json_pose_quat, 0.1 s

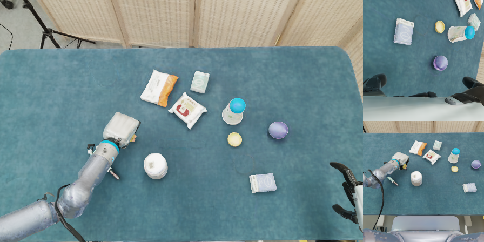R 310 -382 215, 46 40 -79, 79 23 57, 102, tips -19 75 129, -32 165 125, -32 79 85, -47 75 75, -63 69 70. L 489 153 29, 0 1 -100, 86 -51 0, 27, tips 0 97 111, 19 124 138, 27 74 102, 42 71 88, 56 65 74. Camera 219 -23 846, 37 1 -93, 1 -100 0
{"right": {"position": [0.310, -0.382, 0.215], "rotation": [0.079, 0.535, 0.782, 0.312], "gripper": 0.102, "thumb": [-0.019, 0.075, 0.129], "index": [-0.032, 0.165, 0.125], "middle": [-0.032, 0.079, 0.085], "ring": [-0.047, 0.075, 0.075], "little": [-0.063, 0.069, 0.070]}, "left": {"position": [0.489, 0.153, 0.029], "rotation": [0.002, -0.869, -0.495, -0.002], "gripper": 0.027, "thumb": [0.000, 0.097, 0.111], "index": [0.019, 0.124, 0.138], "middle": [0.027, 0.074, 0.102], "ring": [0.042, 0.071, 0.088], "little": [0.056, 0.065, 0.074]}}

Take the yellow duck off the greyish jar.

{"left": {"position": [0.489, 0.153, 0.024], "rotation": [0.001, -0.872, -0.490, -0.002], "gripper": 0.000}}
